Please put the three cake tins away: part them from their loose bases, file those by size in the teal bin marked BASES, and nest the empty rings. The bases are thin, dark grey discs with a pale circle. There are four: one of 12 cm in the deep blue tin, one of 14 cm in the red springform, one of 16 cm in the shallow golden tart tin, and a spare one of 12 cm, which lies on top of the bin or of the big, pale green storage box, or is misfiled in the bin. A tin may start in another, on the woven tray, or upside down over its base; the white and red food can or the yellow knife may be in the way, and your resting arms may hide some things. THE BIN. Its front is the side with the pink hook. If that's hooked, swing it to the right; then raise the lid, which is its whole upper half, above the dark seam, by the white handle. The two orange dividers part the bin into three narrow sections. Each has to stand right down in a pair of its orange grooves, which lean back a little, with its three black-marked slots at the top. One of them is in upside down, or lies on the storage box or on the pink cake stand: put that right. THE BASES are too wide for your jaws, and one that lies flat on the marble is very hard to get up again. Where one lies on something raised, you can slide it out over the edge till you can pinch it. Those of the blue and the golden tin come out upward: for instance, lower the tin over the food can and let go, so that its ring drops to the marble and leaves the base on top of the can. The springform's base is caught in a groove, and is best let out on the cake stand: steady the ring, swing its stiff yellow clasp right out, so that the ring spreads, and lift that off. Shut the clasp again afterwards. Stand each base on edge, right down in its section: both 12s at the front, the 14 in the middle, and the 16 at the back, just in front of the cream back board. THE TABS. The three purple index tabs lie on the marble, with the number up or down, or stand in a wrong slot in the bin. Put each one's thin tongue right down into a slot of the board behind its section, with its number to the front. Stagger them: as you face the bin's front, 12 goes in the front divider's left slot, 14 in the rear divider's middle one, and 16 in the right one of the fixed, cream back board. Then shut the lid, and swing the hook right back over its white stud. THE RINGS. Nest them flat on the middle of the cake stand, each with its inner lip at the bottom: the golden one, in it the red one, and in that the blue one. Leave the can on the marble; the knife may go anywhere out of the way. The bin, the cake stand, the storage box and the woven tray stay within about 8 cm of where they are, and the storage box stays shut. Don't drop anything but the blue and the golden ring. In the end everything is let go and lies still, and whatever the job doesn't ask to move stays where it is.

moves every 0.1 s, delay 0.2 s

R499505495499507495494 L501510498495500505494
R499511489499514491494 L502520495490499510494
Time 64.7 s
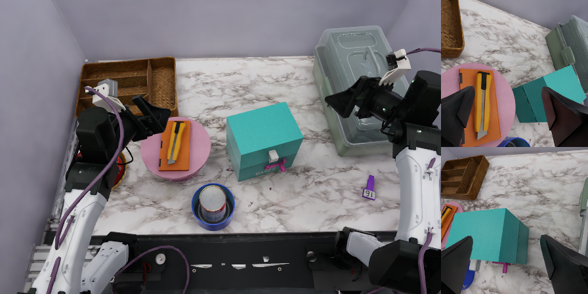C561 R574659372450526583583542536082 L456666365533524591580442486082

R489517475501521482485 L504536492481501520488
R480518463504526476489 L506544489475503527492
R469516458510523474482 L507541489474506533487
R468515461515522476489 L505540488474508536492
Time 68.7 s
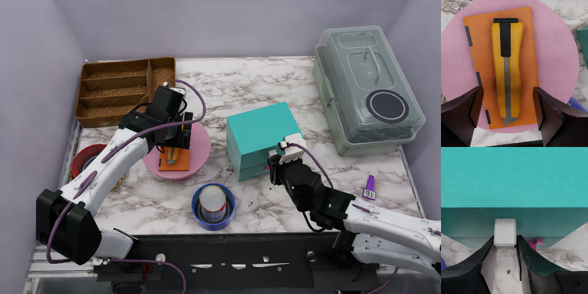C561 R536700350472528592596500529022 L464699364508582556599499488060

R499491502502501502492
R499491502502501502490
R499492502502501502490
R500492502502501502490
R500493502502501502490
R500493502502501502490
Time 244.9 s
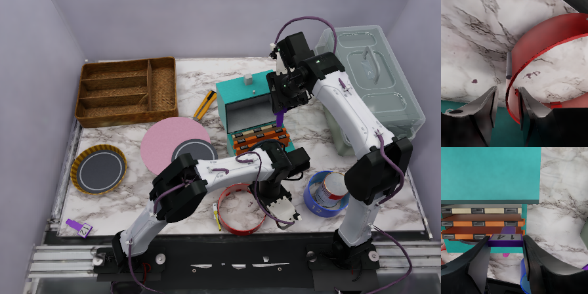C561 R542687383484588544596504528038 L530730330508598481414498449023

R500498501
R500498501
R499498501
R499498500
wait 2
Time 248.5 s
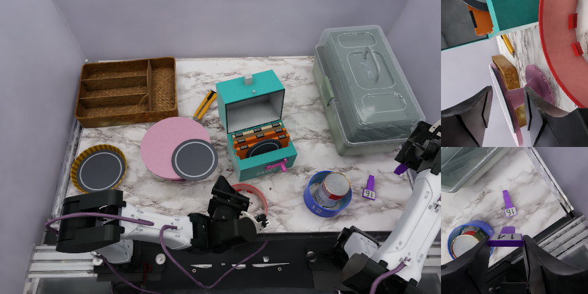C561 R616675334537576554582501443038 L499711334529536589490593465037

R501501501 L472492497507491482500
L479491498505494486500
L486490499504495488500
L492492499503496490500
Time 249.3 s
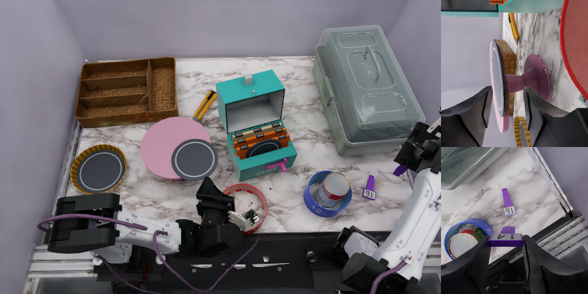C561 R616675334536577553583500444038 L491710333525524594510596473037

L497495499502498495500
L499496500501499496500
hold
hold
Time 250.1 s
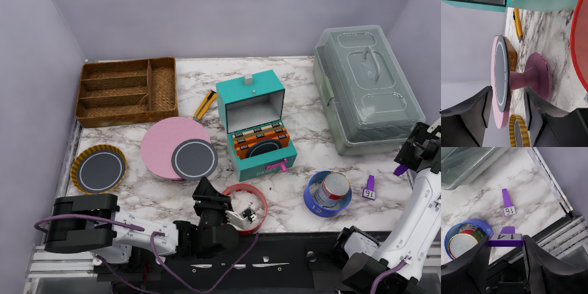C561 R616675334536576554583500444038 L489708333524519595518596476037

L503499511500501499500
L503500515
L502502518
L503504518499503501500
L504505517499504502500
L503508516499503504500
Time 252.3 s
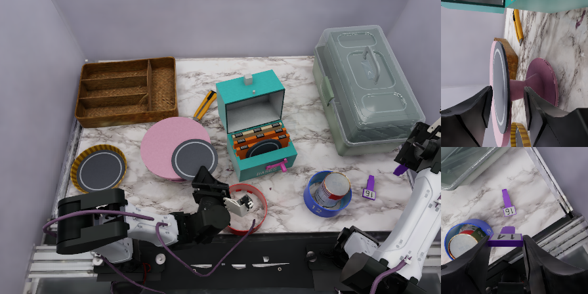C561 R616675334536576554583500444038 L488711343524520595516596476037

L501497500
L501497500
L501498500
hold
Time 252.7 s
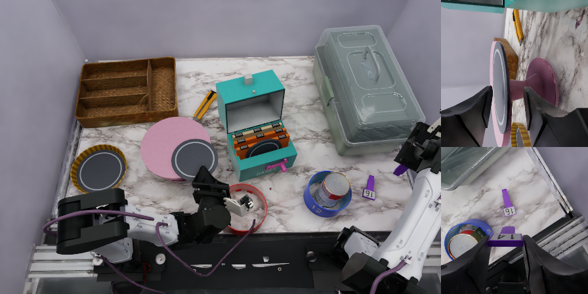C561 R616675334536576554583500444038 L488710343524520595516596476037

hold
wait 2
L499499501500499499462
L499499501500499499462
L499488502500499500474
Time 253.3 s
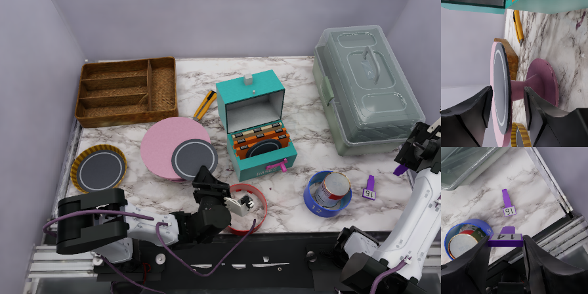C561 R616675334536576554583500444038 L489710343524520595516596476031

L500479502499500501493
L498474502499501500493
L497474502499501499494
L497489500
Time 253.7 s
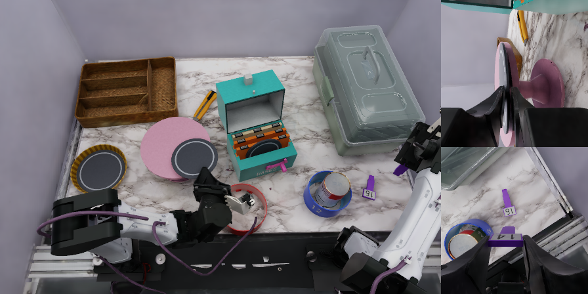C561 R616675334536576554583500444038 L489705343523519596518596477005

L499501499498502504500
L500505500498501504500
L501503500
L502502500
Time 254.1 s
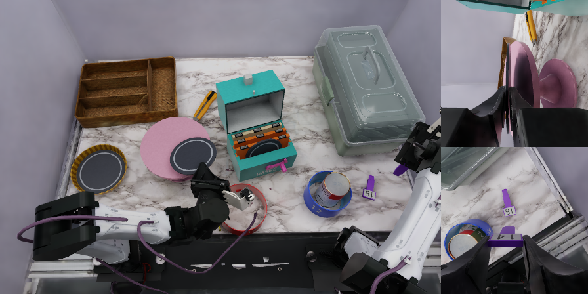C561 R616675334536576554583500444038 L488700343523519596519596477003

L502501501
L502501501
hold
hold
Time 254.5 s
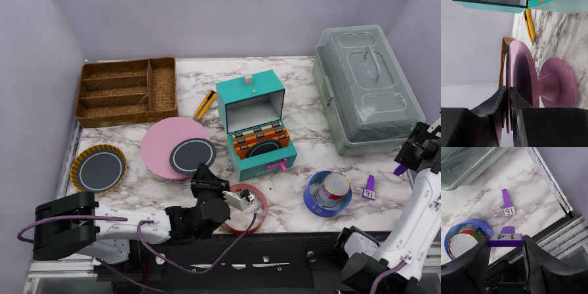C561 R616675334536576554583500444038 L488700343523520595517596476003

hold
hold
hold
L501488500500500501497
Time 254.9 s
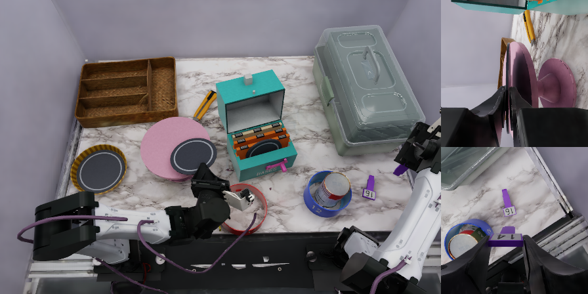C561 R616675334536576554583500444038 L488701343523520595517595476003

L502476500500501502497
L501470500498502501497
L498469499497503500497
L491476499495504500497
L486483499492505502497
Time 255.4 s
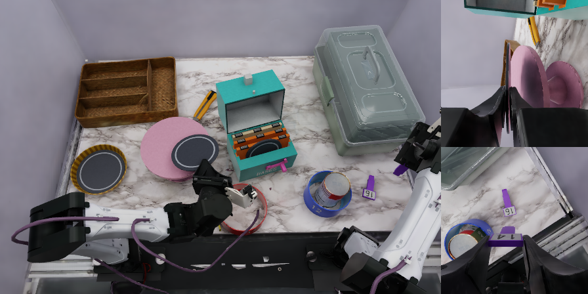C561 R616675334536576554583500444038 L489694344524520595518595475003

L481486500490505501497
L478485501488505499497
L478484502487505496497
L479484502486505495497
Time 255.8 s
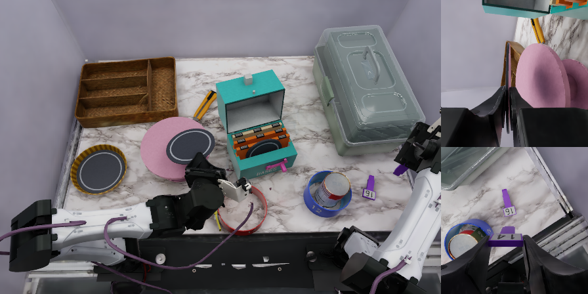C561 R616675334536576554583500444038 L486685345528525593520593469003

L492485501484507494497
L504486499483509493497
L525485496477513490497
L540484494472517487497
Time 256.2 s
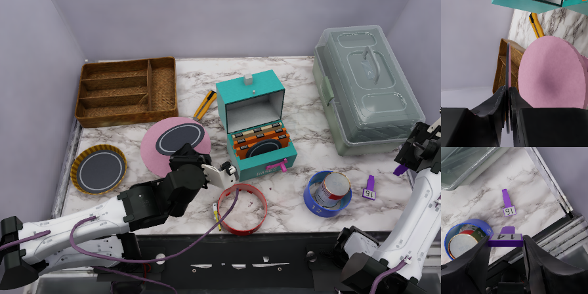C561 R616675334536576554583500444038 L479677347532532589527587459003

L550485493468518485497
L553488491466519483497
L554491489464518482497
L555491489462518481497
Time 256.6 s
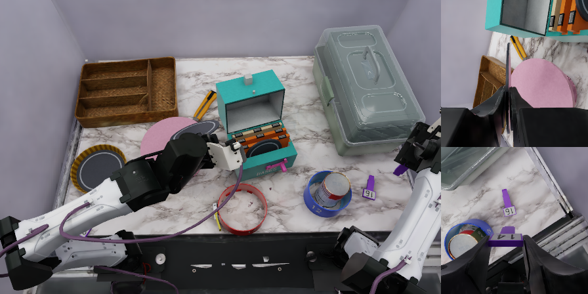C561 R616675334536576554583500444038 L489667349547545576533571437003

L557490495460516480497
L559488501459515479497
L555490510461513480497
L551493516462512480497
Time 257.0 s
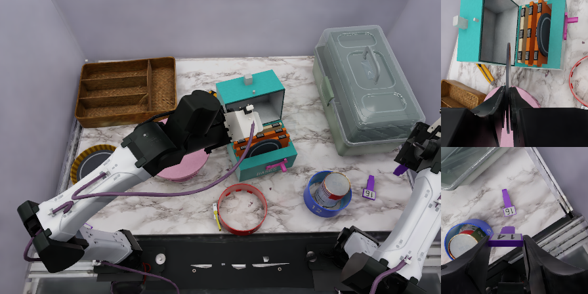C561 R616675334536576554583500444038 L505661352564556552535540415003

L543500526465510481497
L538503535467508482497
L532507538476507485497
L529510536483506488497
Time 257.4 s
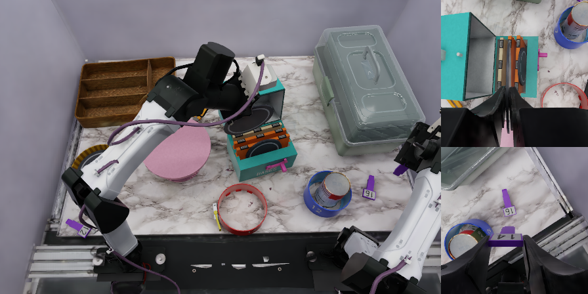C561 R616675334536576554583500444038 L519659364577557530534504406003

L523515520491506492497
L518514510497505494497
L511516497498505496497
L508519492499505497497
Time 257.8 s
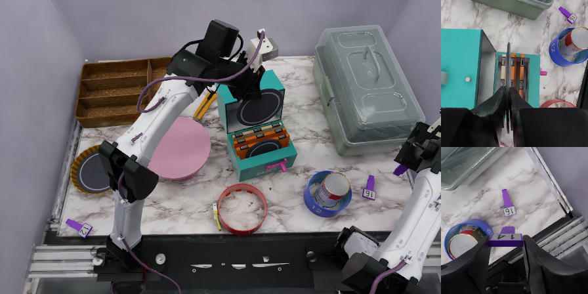C561 R616675334536576554583500444038 L525665378581554522534485407003

L506513490499504497497
L505498490502504496497
L506481492505504493497
L506476492506504493497
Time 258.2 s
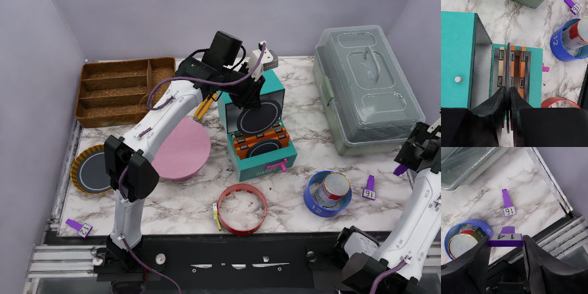C561 R616675334536576554583500444038 L526676378579558517535480408003

L506478491505504494497
L505482490504504494497
L505486491503504495497
L505491492502504497497
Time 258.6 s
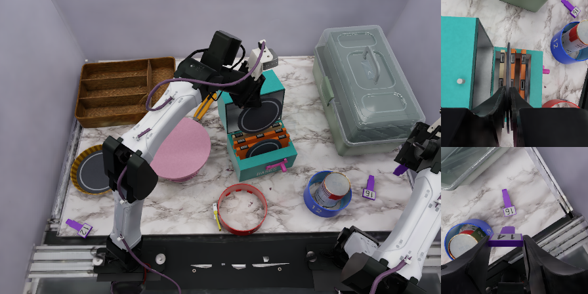C561 R616675334536576554583500444038 L526673379581556519534482408003

L505496496501503498497
L503502499
L501504501
L500504502
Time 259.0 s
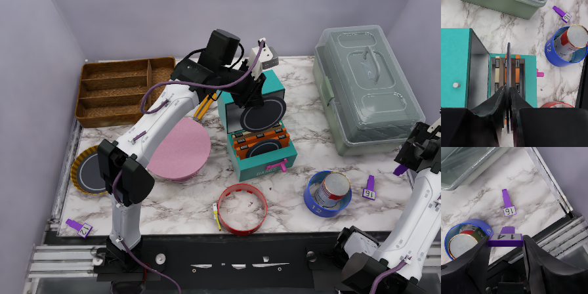C561 R616675334536576554583500444038 L527669376584552517530483406003

L499505502
L499505502
L499505502
L499505502
L499505502
L499504501
L499504501
L500507501
L501509501501500500497
L502513500
L502513499
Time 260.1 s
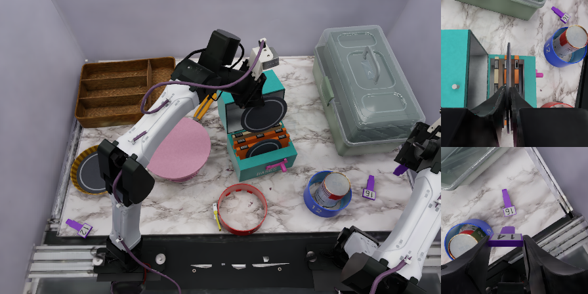C561 R616675334536576554583500444038 L528670376584552517529483406003

L502507498504500498497
L502501498505500497497
L502496497506500497497
L503493497507500496497
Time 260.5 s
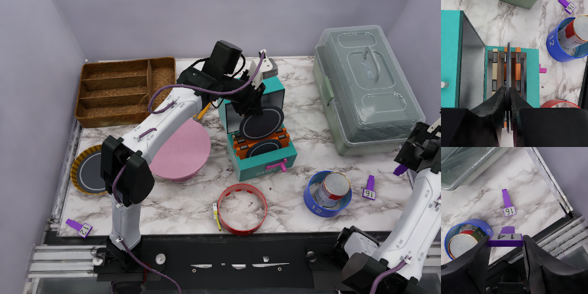C561 R616675334536576554583500444038 L528681376582555514530479407003

L503494498507500496497
L503497498507499496497
L504502499507499496497
L504508498506499496497
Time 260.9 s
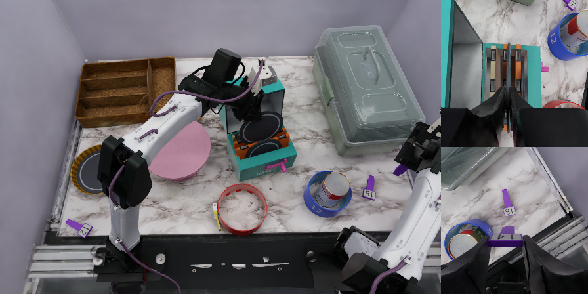C561 R616675334536576554583500444038 L528685375583554514529480406003

L505511498506499496497
L505513498506498496497
L505513498506498497497
L504511498506498497497
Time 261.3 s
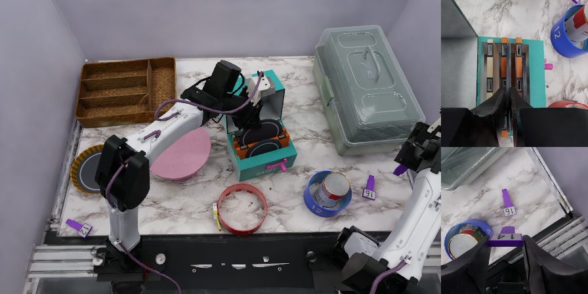C561 R616675334536576554583500444037 L528694373583554514528480406003

L504508498505498497497
L502508498504498498497
L502499500503498498497
L501498499502498499497
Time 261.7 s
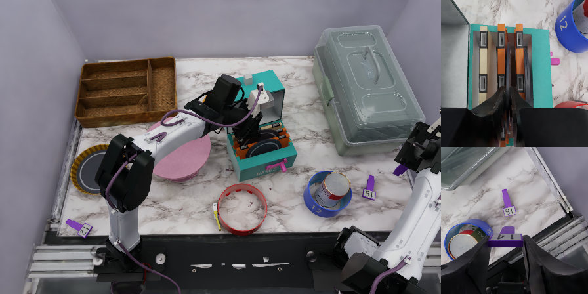C561 R616675334536576554583500444037 L528703371583554514528481406003

L500498499
L500498499
L500498499
L499498499
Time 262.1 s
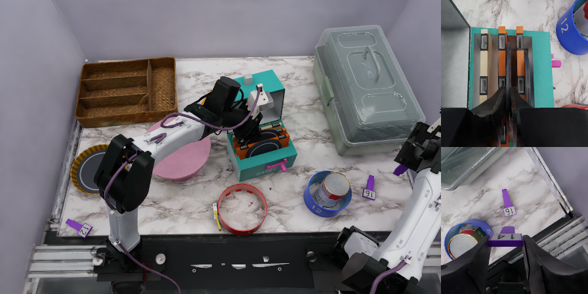C561 R616675334536576554583500444037 L529703371584552515528482406003

L499498499
L499498499
L499498499
hold
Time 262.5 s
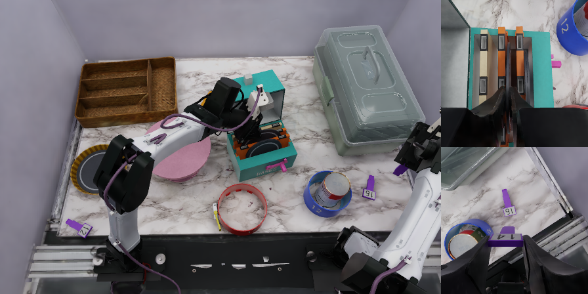C561 R616675334536576554583500444037 L529703371584552516528483406003

L499498500
hold
hold
L499498500499500500514
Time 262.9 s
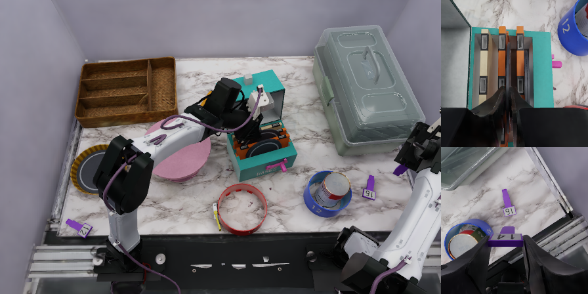C561 R616675334536576554583500444037 L529703371584552517529484406003

L499498500499500500510
L500498500499500500509
L500498500
L500498500
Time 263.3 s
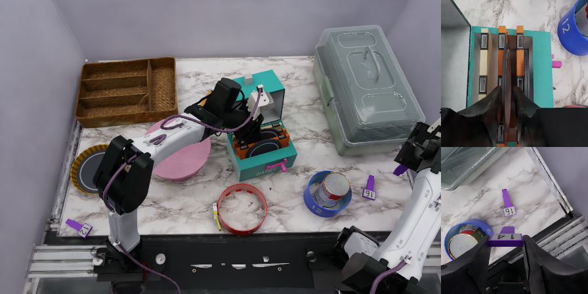C561 R616675334536576554583500444037 L529703371583552517530483406013

L501497501
L501497501
L501497501
L501497501
L501497501
L501497501
L501497501
L501497501
L501497501
hold
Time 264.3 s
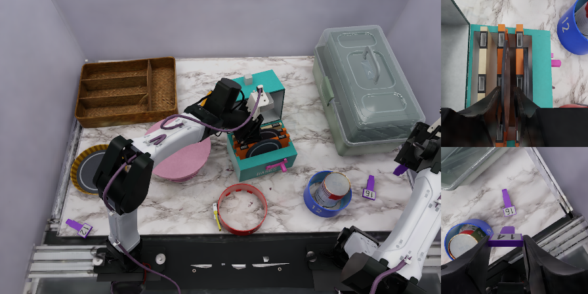C561 R616675334536576554583500444037 L529704371583553517530483406013

hold
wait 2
L495489499
L491477499
L485469499
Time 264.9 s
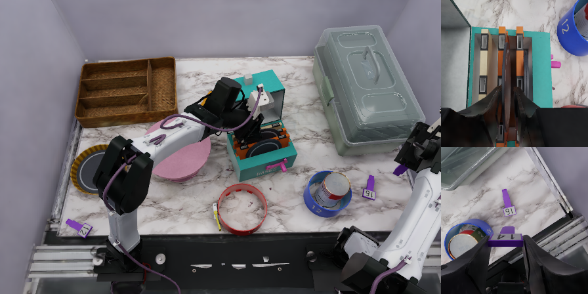C561 R616675334536576554583500444037 L529703371583553517530483406013

L481464499500500500500
L471476498497495503500
L464490497493491507500
L448502494489482511500
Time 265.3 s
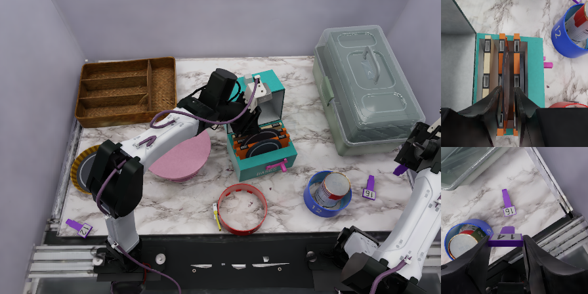C561 R616675334536576554583500444037 L526692371584551518531483406013

L434507495486474513500
L423511495484466515505
L418517494482462517505
L420522495481459517506
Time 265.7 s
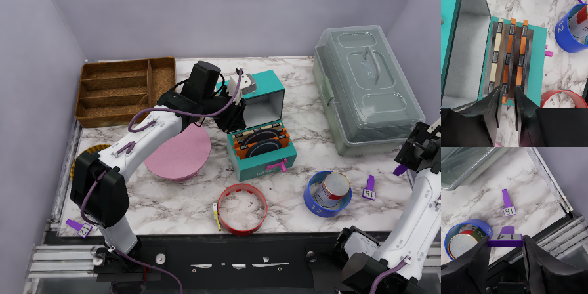C561 R616675334536576554583500444037 L512685370578556527545480413013

L421526497480458518500
L422528500480456518500
L422526502482455517500
L424524505484454517500
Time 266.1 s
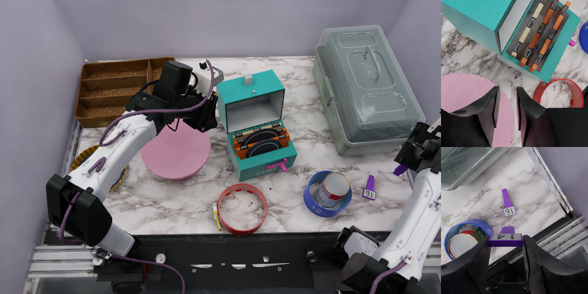C561 R616675334536576554583500444037 L491683370559567545574476438019

L425520508486454517500
L427518513488454517506
L428517518490454517506
L428523521490454518506
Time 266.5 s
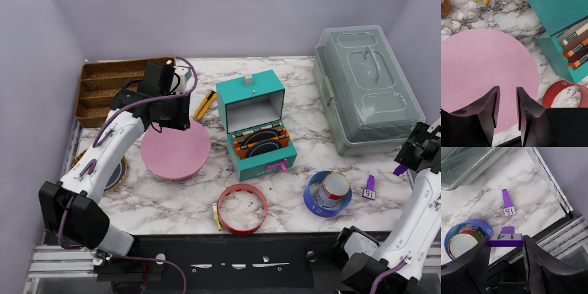C561 R616675334536576554583500444037 L471686371529580553595480477020

L428532521489454519500
L427538516490454520500
L426540512492455521500
L425541508495456522500
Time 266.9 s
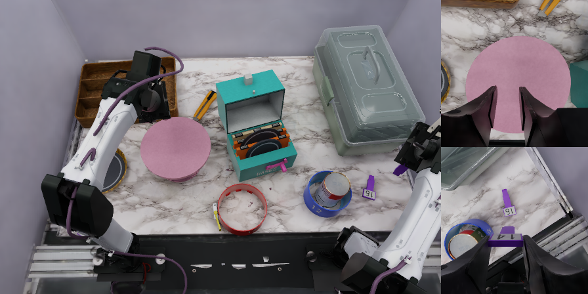C561 R616675334536576554583500444037 L453688378498584553598491519026

L425542506496458523500
L424548501497459523500
L425555497497461524500
L427561493497464523500
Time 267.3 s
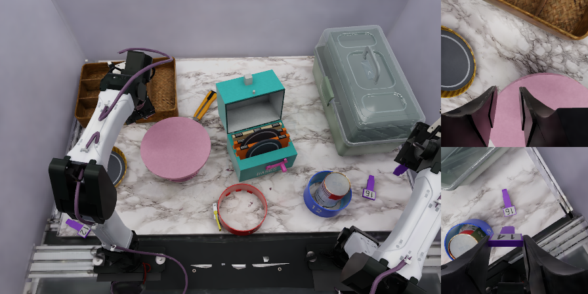C561 R616675334536576554583500444037 L434696382466583544583504556026

L430562493498467522500
L442559493498474520500
L453555492497480517500
L469547491495488514500
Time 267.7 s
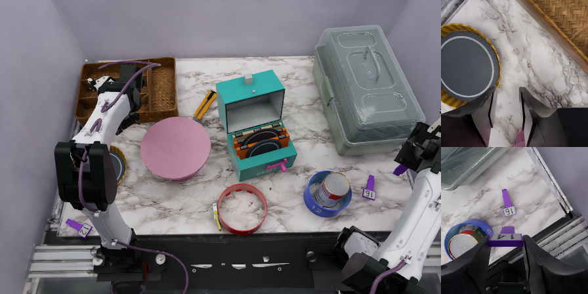C561 R616675334536576554583500444037 L416711381443578526559516579026

L479541489494493511500
L485530489494496509500
L487522489494497508500
L487517489494497508500
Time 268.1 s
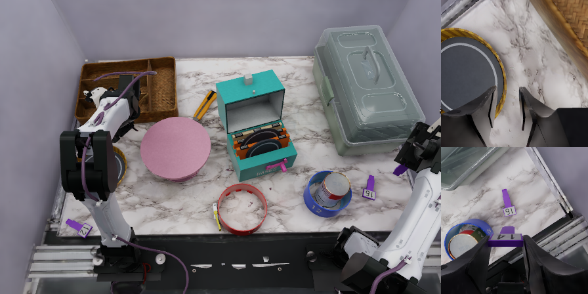C561 R616675334536576554583500444037 L409722381436574519548520585026

L487516488493497508500
L488516487493497508500
L488516486492497508500
L489515487493498507500
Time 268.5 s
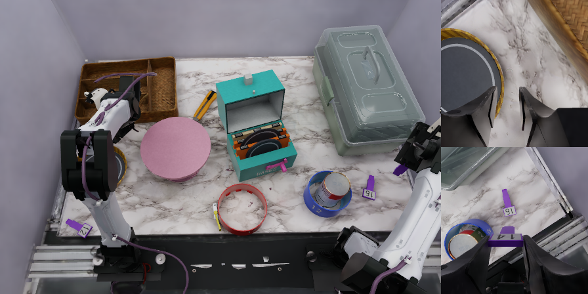C561 R616675334536576554583500444037 L409723381435573520548519586026

L491509490495498505500
L494501495498499504500
L497497500
L500497501
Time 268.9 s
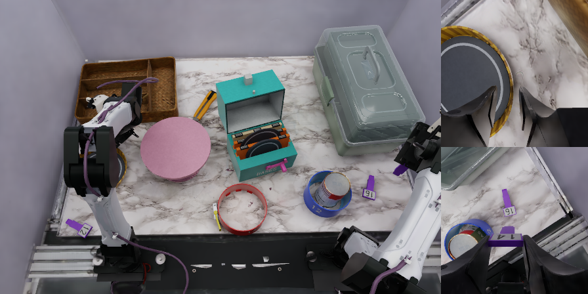C561 R616675334536576554583500444037 L407728378431571514545527585026

L501498501
L502499501
L502499501
L502499501
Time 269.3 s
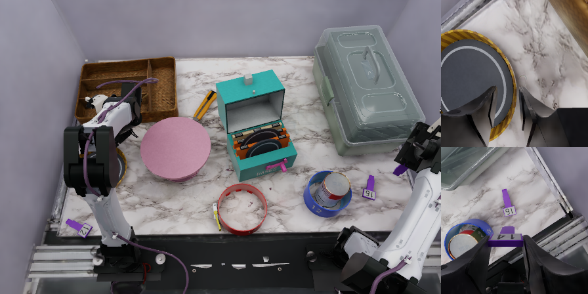C561 R616675334536576554583500444037 L406727378429569513544528585026

L502499501
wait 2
L503503502502500500500
L504506503503499501500
L504512502503500501500
L504517501
L504520498499501501500
L503520498
L502515498
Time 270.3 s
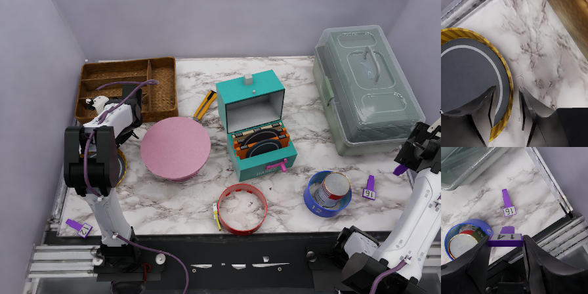C561 R616675334536576554583500444037 L406729378429569515543526586026

L502510498
L502506500
L502505500
L502505499
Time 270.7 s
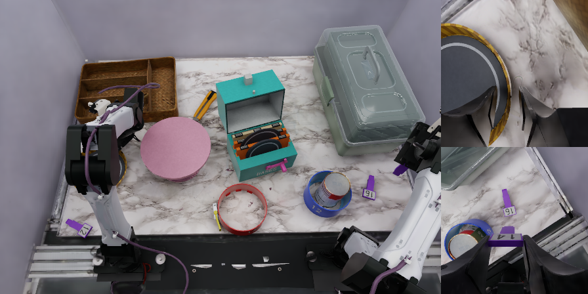C561 R616675334536576554583500444037 L406732378429569514543526586026

L502505498
L502505498
L502504498
hold
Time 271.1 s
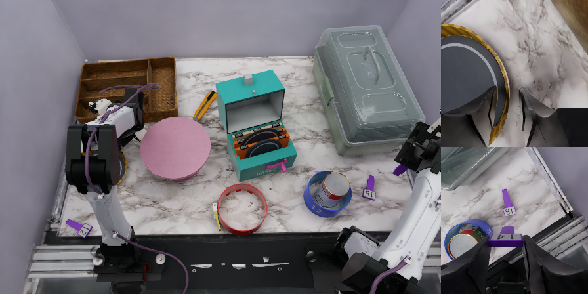C561 R616675334536576554583500444037 L406733378429569515543526586026

hold
hold
hold
L499499500499500500474
L500499500499500500474
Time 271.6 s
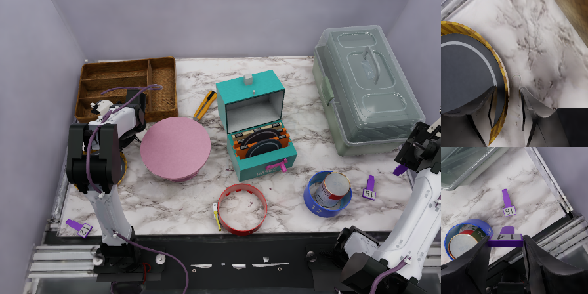C561 R616675334536576554583500444037 L407734377429568515544527586026

L500499500499500500483
hold
hold
hold
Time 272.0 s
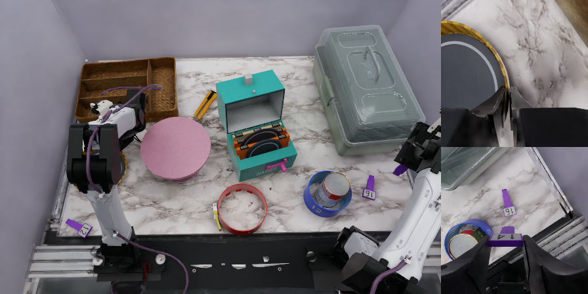C561 R616675334536576554583500444037 L407734377428568514543527586003

hold
hold
hold
hold
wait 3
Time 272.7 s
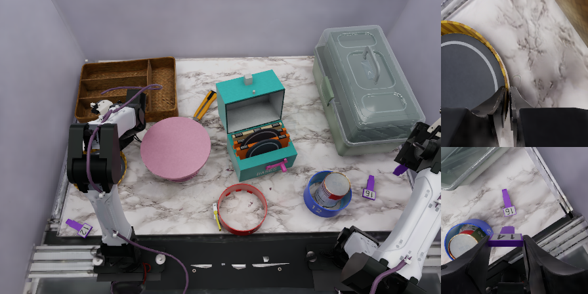C561 R616675334536576554583500444037 L407734377428568514543528586003

L500486501
L500473501
L500461500500500501497
L500453497499500500497
L502444490499501500497
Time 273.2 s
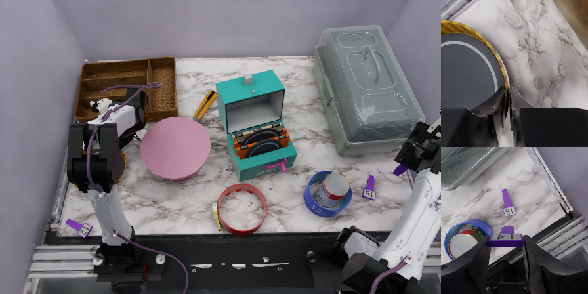C561 R616675334536576554583500444037 L407732378428568513543528586003

L503436486499502500497
L509426478499507499497
L515420472498512498497
L522428467497517498497
